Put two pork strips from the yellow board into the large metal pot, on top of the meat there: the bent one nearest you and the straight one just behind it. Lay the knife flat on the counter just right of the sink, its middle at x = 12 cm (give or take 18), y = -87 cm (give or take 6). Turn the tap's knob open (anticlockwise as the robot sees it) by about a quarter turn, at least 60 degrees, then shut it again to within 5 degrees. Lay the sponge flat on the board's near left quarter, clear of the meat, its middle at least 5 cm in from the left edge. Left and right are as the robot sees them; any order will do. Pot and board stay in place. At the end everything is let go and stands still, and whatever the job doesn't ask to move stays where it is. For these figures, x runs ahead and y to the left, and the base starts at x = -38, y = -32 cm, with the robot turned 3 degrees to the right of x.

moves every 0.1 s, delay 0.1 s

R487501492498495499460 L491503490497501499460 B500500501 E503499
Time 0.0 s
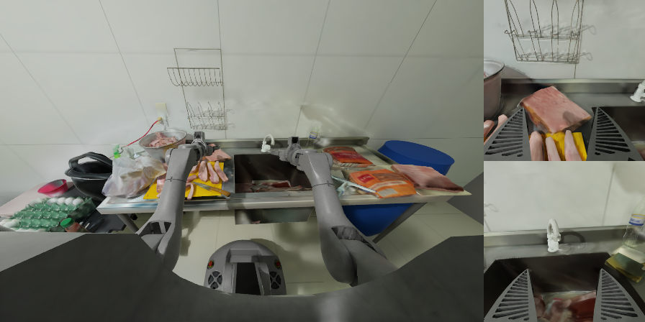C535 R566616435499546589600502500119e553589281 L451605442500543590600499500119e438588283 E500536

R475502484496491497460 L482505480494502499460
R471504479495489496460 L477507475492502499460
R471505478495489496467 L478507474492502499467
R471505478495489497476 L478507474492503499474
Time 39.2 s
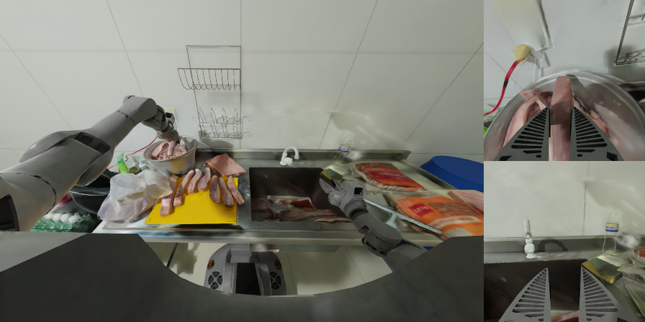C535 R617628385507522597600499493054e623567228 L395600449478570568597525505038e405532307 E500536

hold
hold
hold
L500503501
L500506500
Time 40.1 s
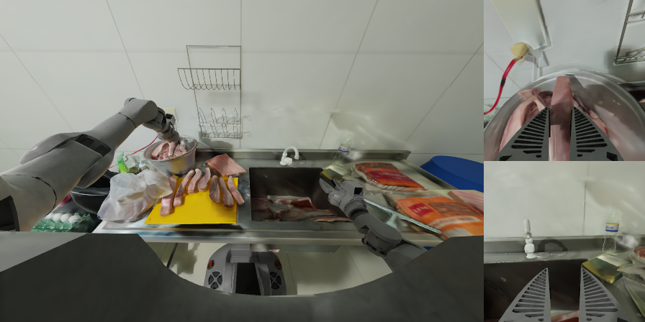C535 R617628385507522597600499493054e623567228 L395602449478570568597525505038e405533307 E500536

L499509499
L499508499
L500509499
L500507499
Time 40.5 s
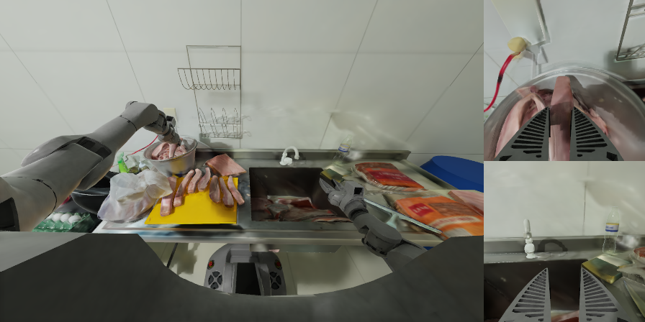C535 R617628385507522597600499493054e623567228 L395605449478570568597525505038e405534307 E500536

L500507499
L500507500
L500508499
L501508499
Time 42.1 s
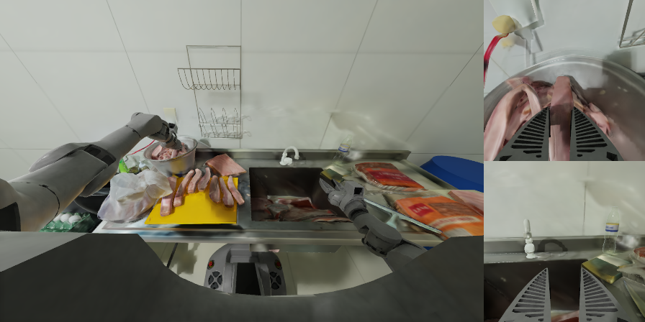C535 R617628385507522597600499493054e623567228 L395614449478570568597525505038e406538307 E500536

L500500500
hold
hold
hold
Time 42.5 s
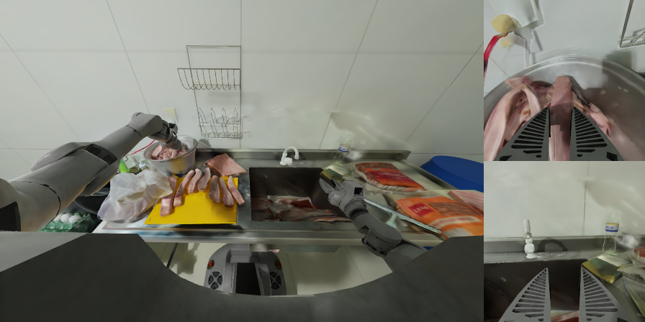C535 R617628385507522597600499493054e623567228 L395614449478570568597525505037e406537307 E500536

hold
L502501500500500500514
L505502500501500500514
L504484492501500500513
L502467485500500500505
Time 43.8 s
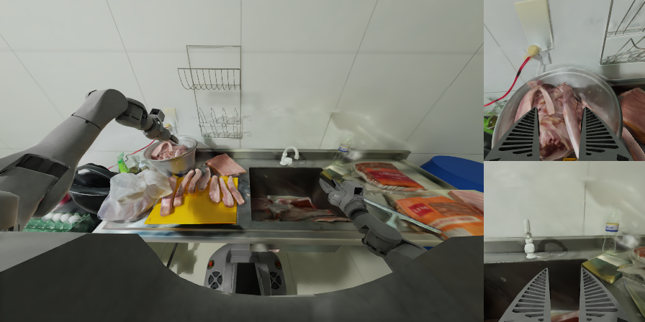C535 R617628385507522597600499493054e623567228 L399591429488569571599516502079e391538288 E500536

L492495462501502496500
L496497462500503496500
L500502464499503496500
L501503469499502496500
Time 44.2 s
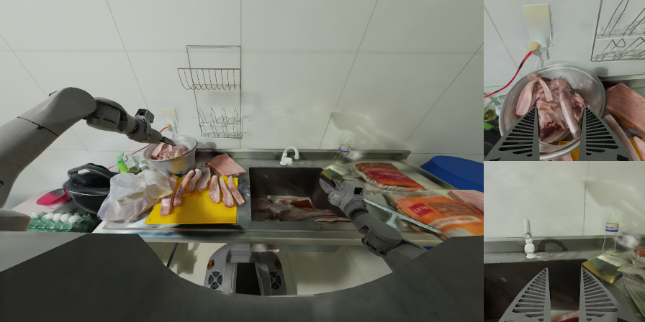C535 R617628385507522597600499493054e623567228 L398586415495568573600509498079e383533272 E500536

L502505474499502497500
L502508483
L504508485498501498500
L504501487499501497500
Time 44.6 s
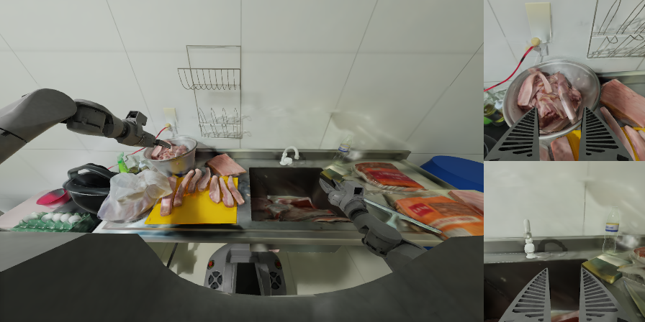C535 R617628385507522597600499493054e623567228 L398586407499568573600506496079e381530263 E500536

L504502487e499507489
L504504488499502499500e499509491
L504505489499502499500
L503505490
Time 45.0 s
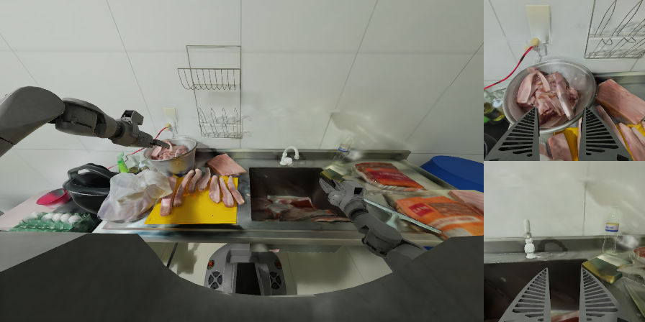C535 R617628385507522597600499493054e623567228 L399584404501568574600503495079e380532260 E500536

L502504491499501499500
L502503491
L502504492499501499500
L502505495
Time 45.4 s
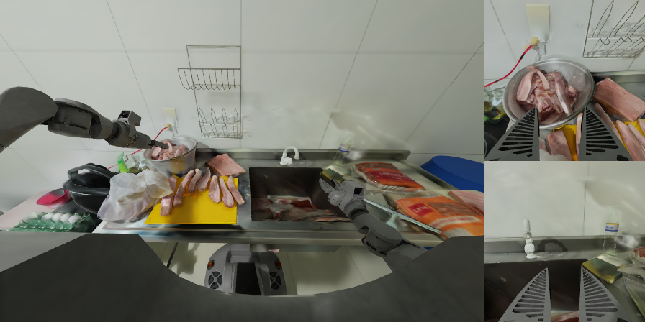C535 R617628385507522597600499493054e623567228 L399584401503568573600502494079e380533257 E500536

L502504497
L501502498
L501502499
L501501499
hold
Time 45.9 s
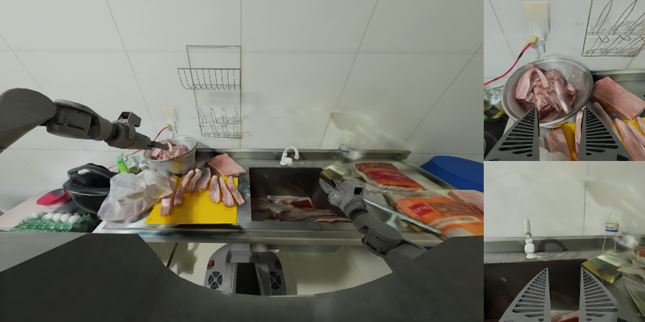C535 R617628385507522597600499493054e623567228 L399585400504568573600501494079e380533256 E500536

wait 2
B501500506
B500498512
B499497516
B498495519
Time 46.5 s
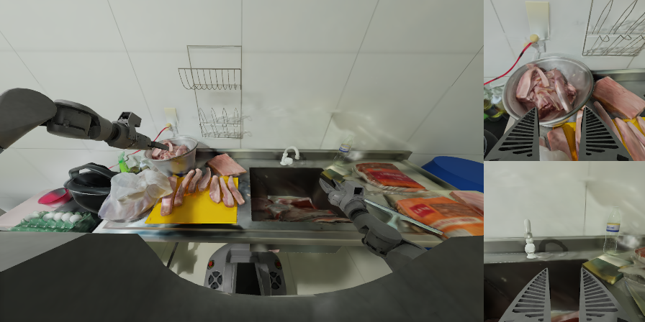C535 R617628385507522597600499493054e623567229 L399585400503568573600502494079e380533256 E500536

B497494520
B496494520
B495494521
B494494521
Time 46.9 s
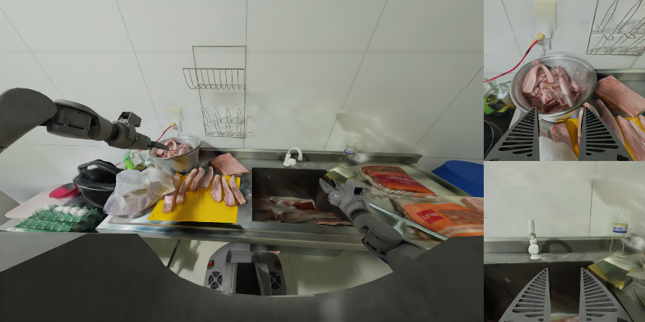C535 R614628385506522597600499494054e621568228 L396585399503568573600502494079e378533255 E500536

B494493521
B494493521
B494493520
B494493520
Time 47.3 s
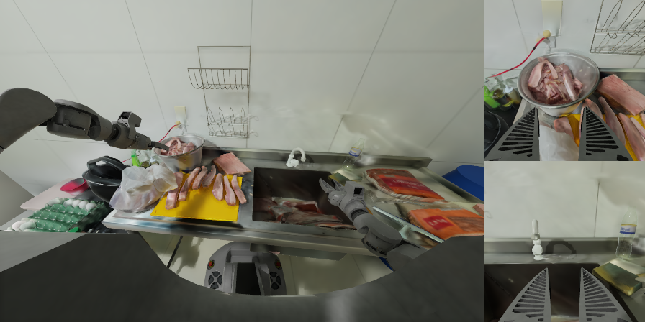C535 R616629386507522597600499493054e622569230 L399587401503568573600502494079e380534258 E500536

B494494520
B494494520
B494494521
B494493521
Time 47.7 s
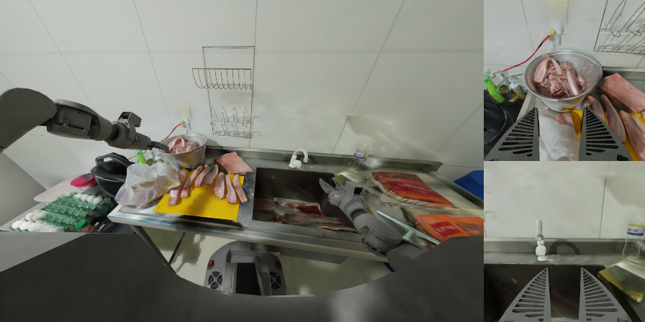C535 R615625384506522597600499494054e622564228 L397582398503568573600502494079e379530254 E500536

B494493521
B494493520
B494493520
B494494520
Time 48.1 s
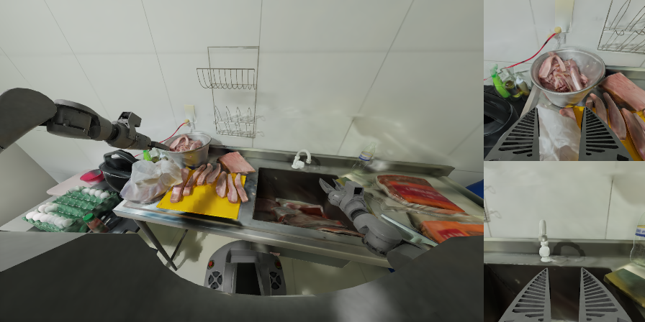C535 R618630386508522597600499492054e623569230 L400587403504568573600502493079e380535259 E500536

B494494520
B494494520
B495494521
B494494521
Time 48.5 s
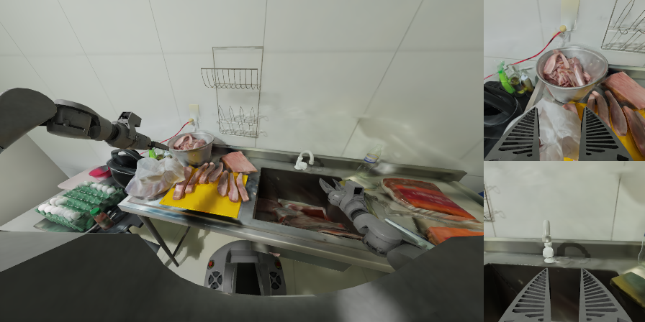C535 R617629386508522597600499492054e622569229 L399586403504568573600502493079e379534259 E500536

B494494521
B494493520
B494493520
B494493520
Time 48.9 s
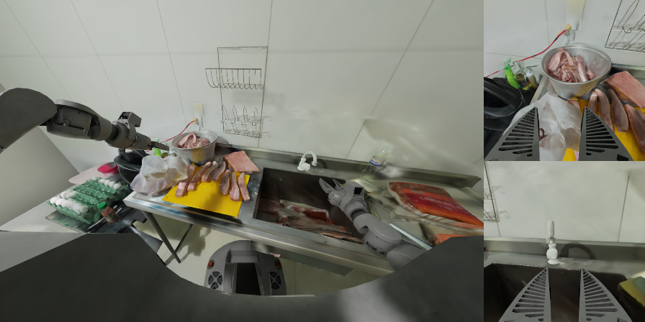C535 R615629383507522597600499493054e621569227 L398586399504568573600502493079e378534256 E500536

B494494520
B494494521
B494494521
B494494521
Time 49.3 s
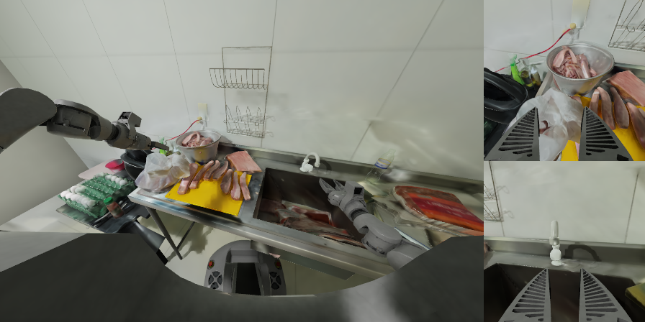C535 R619625386506522597600499494054e626564229 L401582399503568573600502494079e383530256 E500536

B494494521
B494494520
B494494520
B494494520
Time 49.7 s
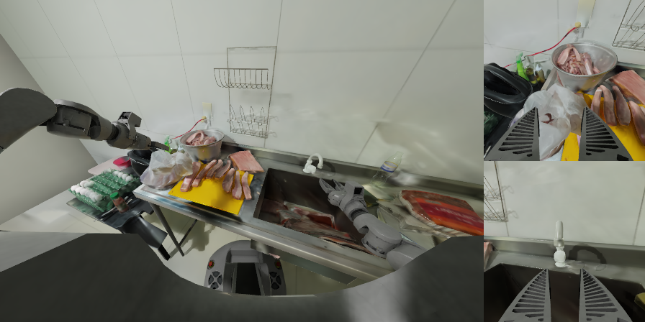C535 R613626386507522597600499493054e619566229 L395583401503568573600502494079e377531257 E500536

B494494520
B494494520
B495495515
B496497509
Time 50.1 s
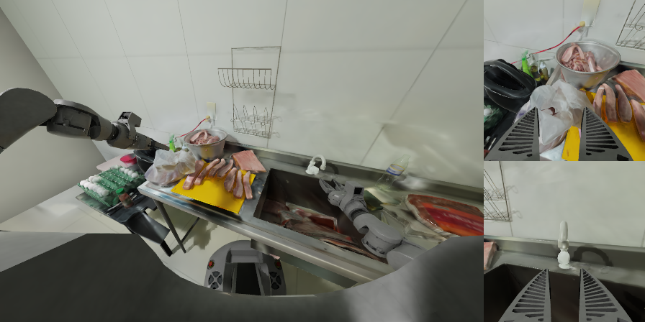C535 R615629385507522597600499493054e621568229 L398586401504568573600502494079e378534257 E500536

hold
hold
hold
hold
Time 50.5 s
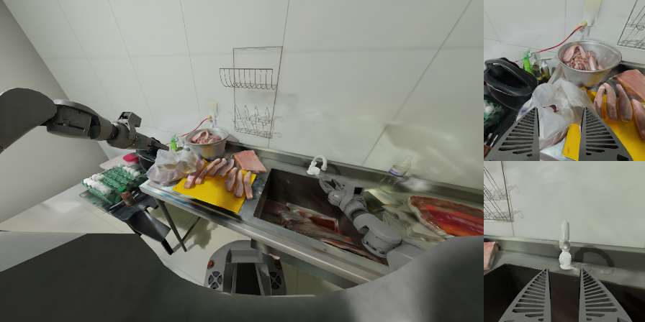C535 R616629385508522597600499492054e620570229 L398586401504568573600502493079e378534258 E500536

R501506512503500500500
R503512524506500500500
R505509534509501500500
R505505537509501500500
R504504537507501500500
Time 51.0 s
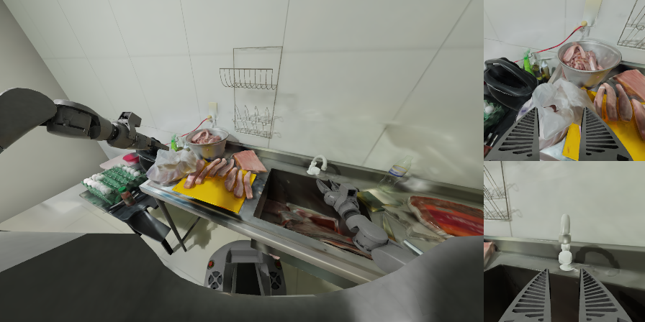C535 R617635393507515599600499493054e612580235 L398586401504568573600502493079e378534258 E500536

R504502538506501500500
R503499536504500500500
R502497532
R501497525
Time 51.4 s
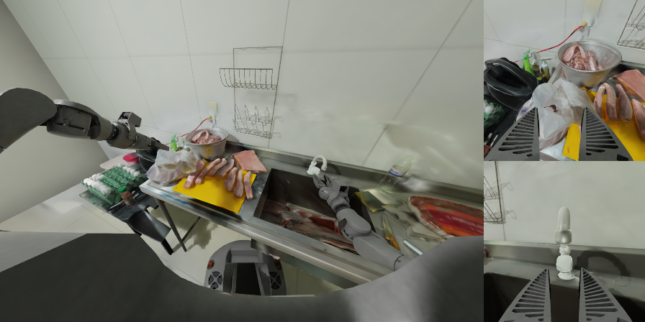C535 R618638406508510599600500492054e602589247 L398586401504568573600502493079e378534258 E500536

R500499520
R500500516
R499500513
R498500511
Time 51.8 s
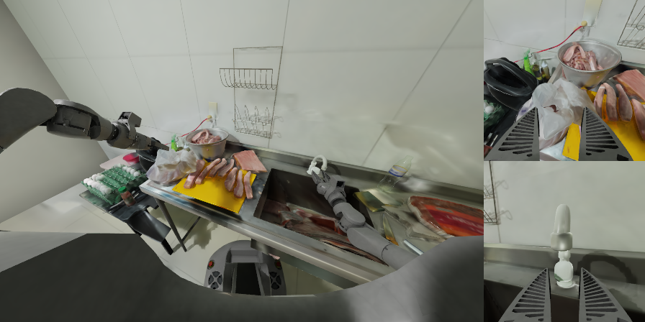C535 R619637413508509599600500492054e599590254 L398586401504568573600502493079e378534258 E500536

R498500507
R499500506
R498501506
R498501507
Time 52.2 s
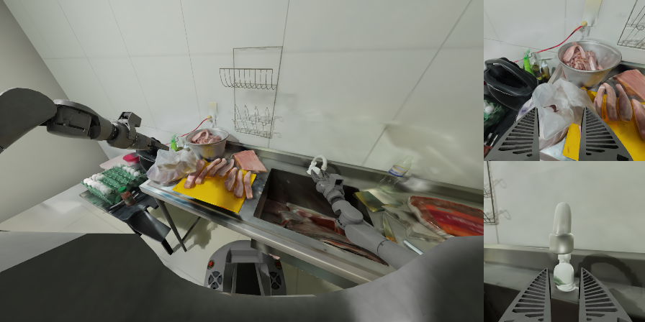C535 R620637416508509599600500492054e597591257 L398586401504568573600502493079e378534258 E500536

R498501506
R499500505
R498500504
R498501503499500499495
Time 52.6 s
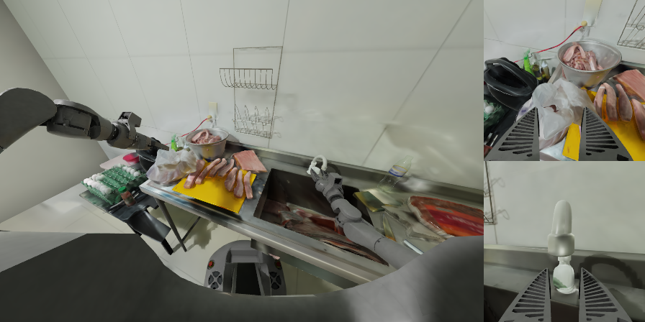C535 R620637418508509599600500492054e596591259 L398586401504568573600502493079e378534258 E500536

R498501501499500499495
R498500501500500500494e496502500
R499500500500500500494e496502500
R498504498500499500494
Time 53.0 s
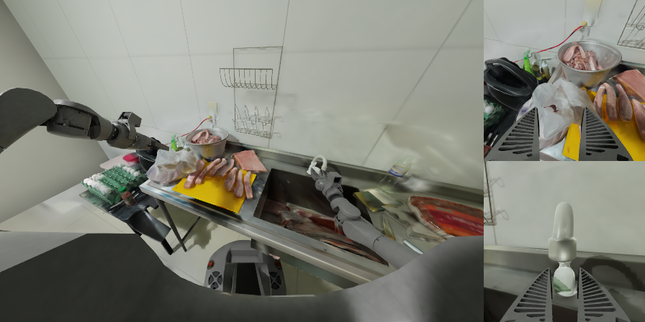C535 R620637419509509599600499491046e596591260 L398586401504568573600502493079e378534258 E500536

R499501499500499500494
R500499500500500500494
R500498501500500500494
R499499500500500500494
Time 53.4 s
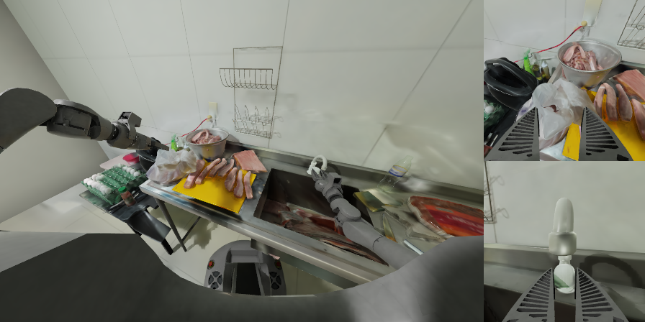C535 R620638418508510599600500492038e595591260 L398586401504568573600502493079e378534258 E500536

R499499500500500500495
R499499500500500500495
R499499500500498497507
R499499500500497495500
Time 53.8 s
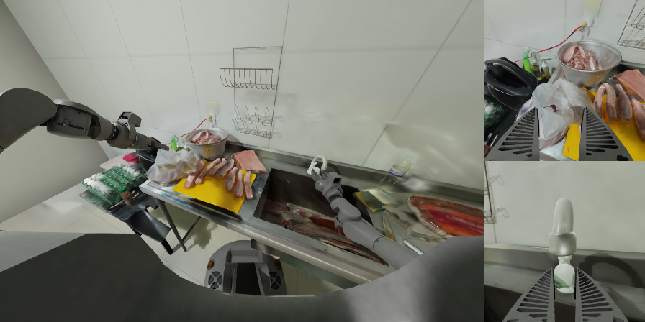C535 R620638418508510599600499492038e595591260 L398586401504568573600502493079e378534258 E500536

R498499501500496492500
R498499501500495489500
R498499501499493487500
R498499501498493486500
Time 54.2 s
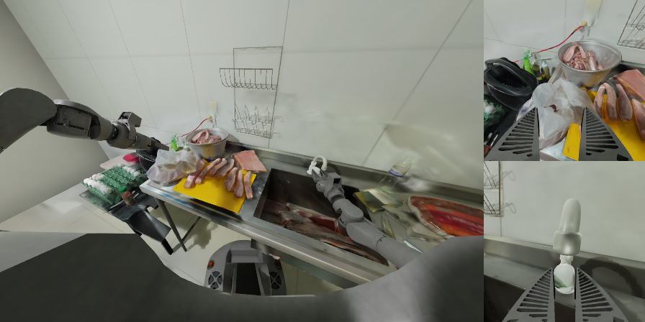C535 R620638418504510599599487497038e597590261 L398586401504568573600502493079e378534258 E500536

R498499501498493486500
R498499501499492485500
R498499501499492485500
R499499501499493486500
